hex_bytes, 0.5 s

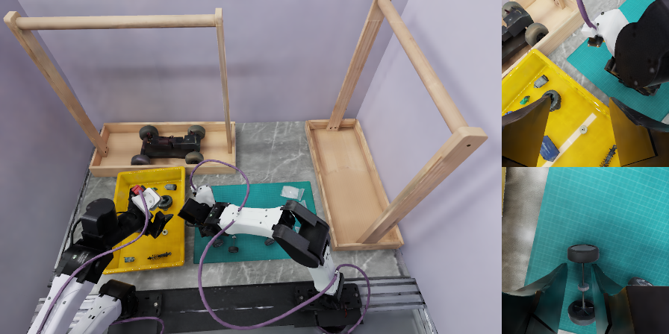R -131 930 390, -20 83 52, 93 -1 37, 28. L -251 746 369, 57 35 74, 73 19 -65, 66. Camera 972, 1 82 57, 100 -1 0

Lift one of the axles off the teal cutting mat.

7FD805802800800800ACC8008008007FA7FA8023C7
